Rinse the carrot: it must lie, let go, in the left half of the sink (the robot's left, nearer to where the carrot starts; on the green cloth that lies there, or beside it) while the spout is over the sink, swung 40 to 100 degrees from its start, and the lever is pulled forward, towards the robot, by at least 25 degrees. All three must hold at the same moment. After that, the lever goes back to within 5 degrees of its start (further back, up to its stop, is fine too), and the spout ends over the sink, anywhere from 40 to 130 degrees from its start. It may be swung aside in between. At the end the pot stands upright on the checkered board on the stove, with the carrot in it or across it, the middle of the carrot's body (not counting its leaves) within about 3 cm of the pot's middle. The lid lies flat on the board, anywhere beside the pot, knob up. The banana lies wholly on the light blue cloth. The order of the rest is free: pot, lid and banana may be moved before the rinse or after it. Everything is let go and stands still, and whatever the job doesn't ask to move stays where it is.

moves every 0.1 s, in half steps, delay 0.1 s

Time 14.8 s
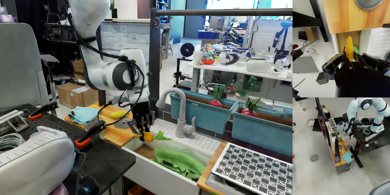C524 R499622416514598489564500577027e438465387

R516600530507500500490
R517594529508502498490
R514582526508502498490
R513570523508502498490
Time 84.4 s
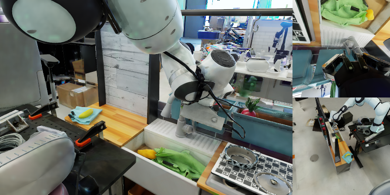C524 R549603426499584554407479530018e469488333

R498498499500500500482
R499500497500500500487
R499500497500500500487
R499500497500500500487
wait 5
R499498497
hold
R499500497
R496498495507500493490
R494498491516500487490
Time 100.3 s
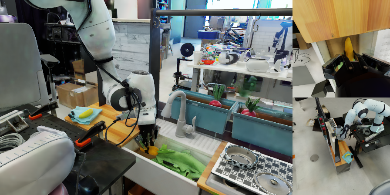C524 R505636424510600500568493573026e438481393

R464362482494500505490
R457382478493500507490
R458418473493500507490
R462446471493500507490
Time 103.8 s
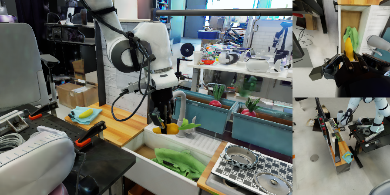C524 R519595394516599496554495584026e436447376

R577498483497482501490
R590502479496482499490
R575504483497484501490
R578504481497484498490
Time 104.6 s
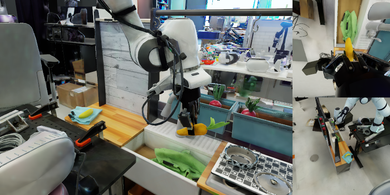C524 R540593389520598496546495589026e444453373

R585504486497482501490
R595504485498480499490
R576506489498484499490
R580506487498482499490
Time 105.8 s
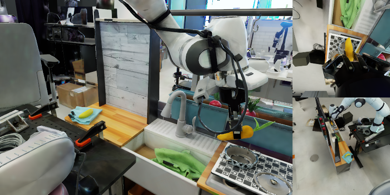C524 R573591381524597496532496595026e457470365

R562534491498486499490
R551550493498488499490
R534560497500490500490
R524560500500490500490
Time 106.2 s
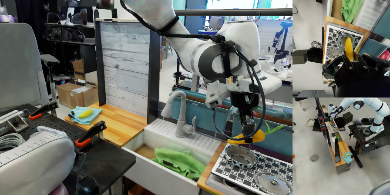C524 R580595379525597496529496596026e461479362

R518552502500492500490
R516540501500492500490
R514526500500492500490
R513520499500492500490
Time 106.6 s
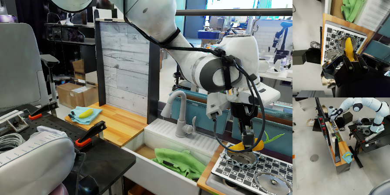C524 R581602379524597496528497596026e462486362

R511518498500494500490
R508518498502494501490
R508520498502494501490
R508522498
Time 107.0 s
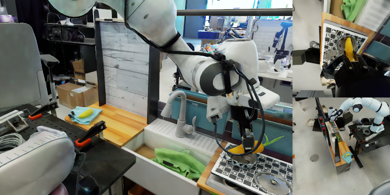C524 R581605379525597496528497596026e463489361

R508516496
R508512496
R507506497
R508502498
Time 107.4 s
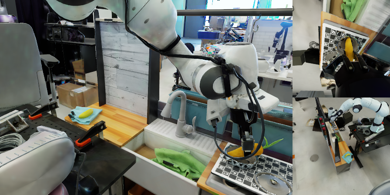C524 R582606379524597496528497596026e463490361

R506502499
R506502499
R505504496
R503504495
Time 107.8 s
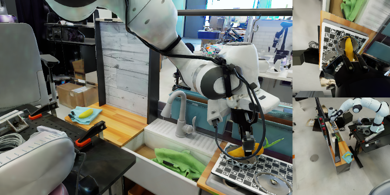C524 R582606379525597497527496596026e463491360

hold
hold
hold
R498498503
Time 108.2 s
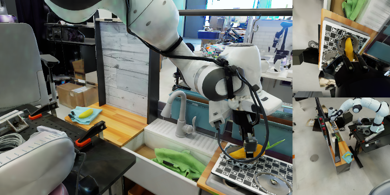C524 R583607379524597497526496597026e464492359

hold
hold
hold
R497498501498500499519
R497498501498500499519
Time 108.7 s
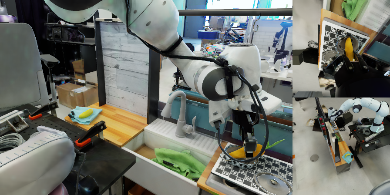C524 R583607379524597497525496597026e464492359

R497498501498500499519
R497498501498500499511
hold
hold
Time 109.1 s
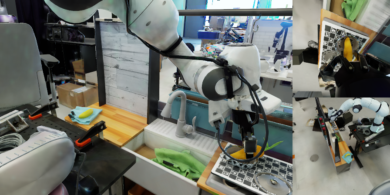C524 R583607380524597497525496597045e464492360

R498480496
R499460494
R491430496500500500500
R481406496499496502500
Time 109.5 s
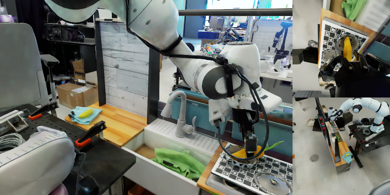C524 R583604380525597497525496597045e463489360

R466402496499482504509
R455410496498468506509
R443424495497458508514
R433436498498454511507
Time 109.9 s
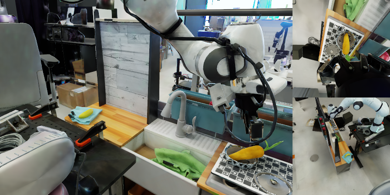C524 R582591379525597498513499599056e462478360

R431440499500450510513
R431440499502450508508
R433438498502450508514
R435436496500450507507
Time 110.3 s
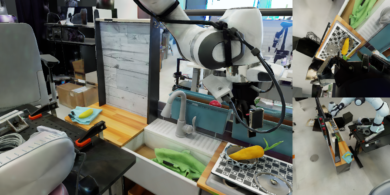C524 R575585379521598501492501600070e459467357

R440440500501454506511
R442444499501456506505
R451454498501466506508
R459462496502474504500
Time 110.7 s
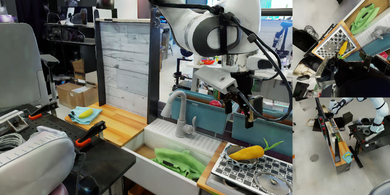C524 R568578380518598505468501595083e456457354

R469474496502484504500
R478482497502490504500
R485486497503494502500
R491488496
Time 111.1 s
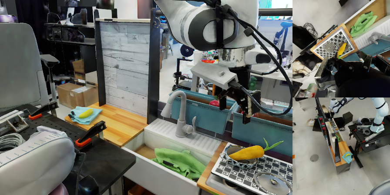C524 R565576380517598506462501592085e455454352

R493488495
R495488497
R495488497
R497490498
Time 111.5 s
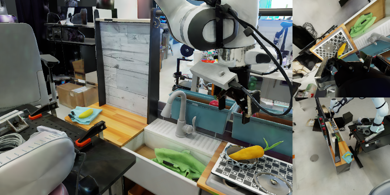C524 R565575379517598507461500592085e455453351

R497494501
hold
hold
R500504500
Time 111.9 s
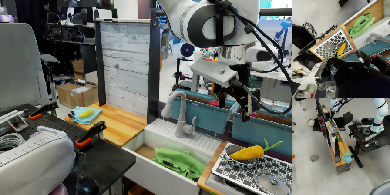C524 R564574379516598508461499592085e454452350

R501504498
hold
hold
hold
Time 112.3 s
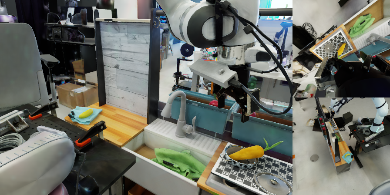C524 R564574379516598508461499592085e454452350

hold
hold
hold
hold
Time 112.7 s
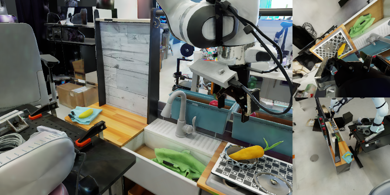C524 R564574379516598508461499592085e454452350

hold
hold
hold
hold
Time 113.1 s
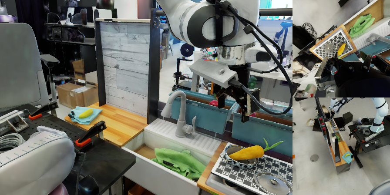C524 R564574379516598508461499592085e454452350

done
